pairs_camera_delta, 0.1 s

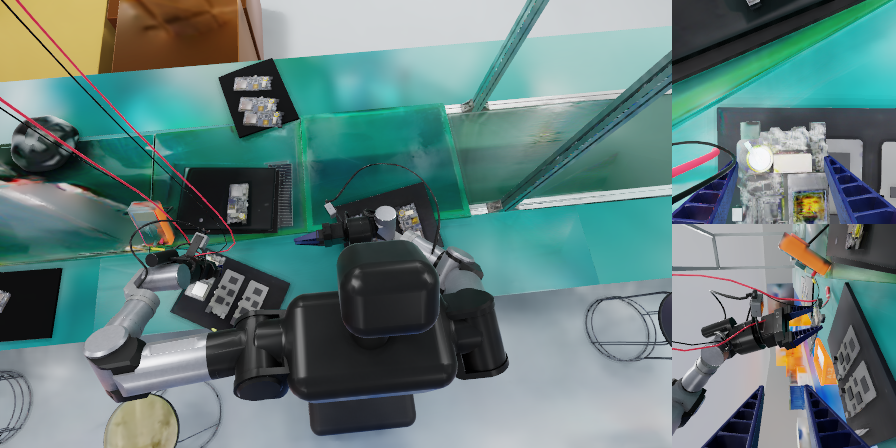R -122 53 1155, -100 9 -2, 1 30 95, 35. L -416 129 1218, 14 -9 99, 94 31 -11, 71. Camera 1288, -1 -30 -95

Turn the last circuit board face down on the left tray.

R: position x=+0 y=+0 z=+0 rotation rx=+0.1 ry=+0.0 rz=+0.0 grip=+1 | L: position x=+31 y=-20 z=-10 rotation rx=-1.1 ry=-0.6 rz=-0.4 grip=-41
